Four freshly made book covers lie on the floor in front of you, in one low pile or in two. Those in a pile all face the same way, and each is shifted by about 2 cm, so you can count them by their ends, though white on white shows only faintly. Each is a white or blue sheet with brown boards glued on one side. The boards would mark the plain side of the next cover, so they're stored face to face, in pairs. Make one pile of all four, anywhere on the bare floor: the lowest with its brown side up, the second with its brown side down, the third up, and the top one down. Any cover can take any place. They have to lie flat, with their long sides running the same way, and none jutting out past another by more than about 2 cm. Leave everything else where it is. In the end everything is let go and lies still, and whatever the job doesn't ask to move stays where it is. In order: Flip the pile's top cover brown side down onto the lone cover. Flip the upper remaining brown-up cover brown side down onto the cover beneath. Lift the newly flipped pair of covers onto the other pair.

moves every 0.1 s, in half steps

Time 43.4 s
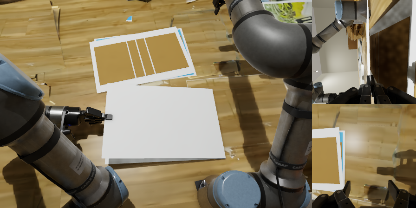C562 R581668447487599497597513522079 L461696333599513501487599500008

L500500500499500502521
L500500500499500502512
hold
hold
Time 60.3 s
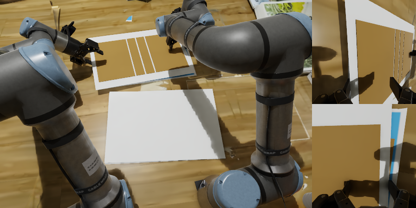C562 R534715439488599496596512525080 L437702412566573517571432519080

R494498498 L484468500517498438494
R494498498 L481472501517498436494
R494498498 L487480503517498436484
R496498499 L491486504517498436484
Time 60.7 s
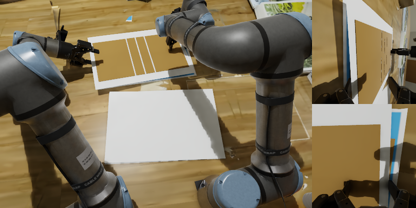C562 R533715438488599496596512525080 L436700412581555520554417514076

R496494499 L495486505517498438474
R496490499 L493484504518498443476
R496478499 L493482504516498448464
R496466499 L491480504515496452468
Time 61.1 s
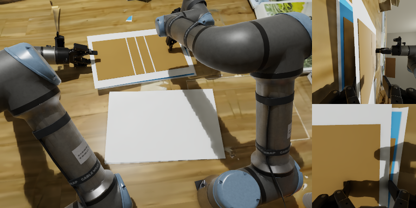C562 R533715438488599496596513525080 L435698412593529523528404507052

R498464499 L491482502510496461478
R505458503 L493486502507498473464
R511458505 L493490502505498483475
R519456507 L495494503502498492482
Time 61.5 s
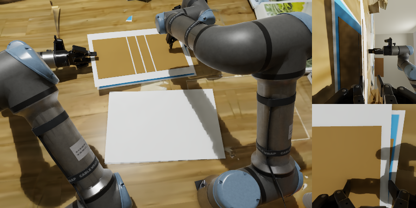C562 R533711438488599496596513525079 L435697412596516525515401504027

R525454509 L495496503501498496482
R528452510 L495496503501498498493
R528452510 L496496501
R528454510 L496498501
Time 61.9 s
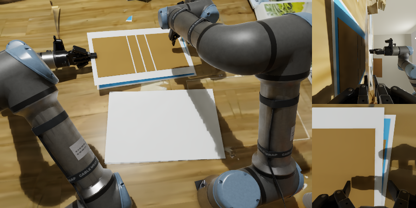C562 R537707439488599496596513525079 L435696412596514525514401504014

R530456510 L498498499500500500486
R533458509 L500500500500500500486
R535458509 L500500500500502500486
R535458509
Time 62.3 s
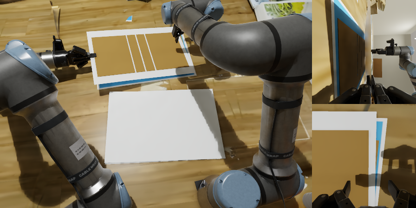C562 R540703440488599496596513525079 L434696413596514526514401504004

R536458512 L500502500499502502495
R536458512 L502502499
R536460512
R534462511
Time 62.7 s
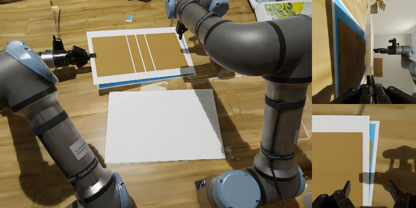C562 R545699441488599496596513525079 L434696413596515525514401504004

R535464509
R533468509
R531470508
R529474508
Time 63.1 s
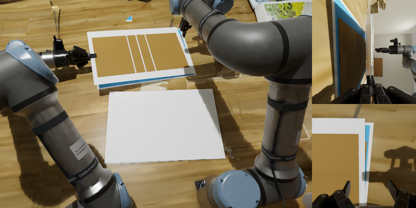C562 R548696442488599496596513525079 L435696412596515525515401504004

R527476509
R523476508
R521478508
R519480505
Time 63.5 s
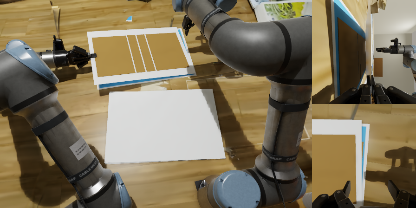C562 R551694443488599496596513525079 L435696412596515525515401504004

R517482505
R517484505
R515484504
R513484506
